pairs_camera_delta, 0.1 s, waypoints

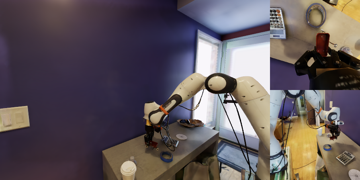R 118 432 890, 1 99 15, -54 13 -83, 51. Camera 636, -1 -99 -13

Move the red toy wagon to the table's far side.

position x=+29 y=-4 z=+32 rotation rx=-1.5 ry=+9.0 rz=+1.4 grip=-39
